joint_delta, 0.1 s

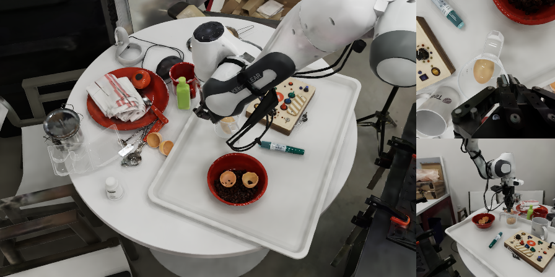R joints 14 50 -14 -95 9 142 27, 666 2 110, -3 -6 -100, 50 86 -7, 4. Camera 321 713 1148, 26 -51 -82, -89 -45 -1

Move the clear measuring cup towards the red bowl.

R505563488614506429564496
